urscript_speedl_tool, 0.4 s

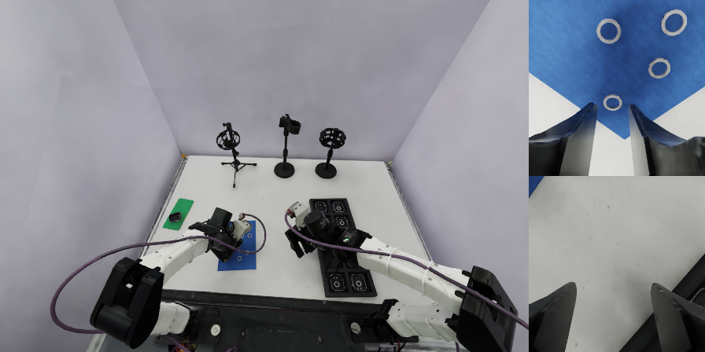R 104 713 326, -44 72 53, 77 0 64, 63. L -165 804 312, 21 95 23, 72 1 -69, 27. Camera 832, -2 75 66, 100 3 0

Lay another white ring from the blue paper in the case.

speedl(in_tool([0.000, 0.000, 0.000, 0.00, 0.00, 0.00]), a=5) # right
rq_move(70) # right
speedl(in_tool([-0.017, 0.006, 0.010, -0.02, -0.06, 0.00]), a=5) # left
rq_move(179) # left
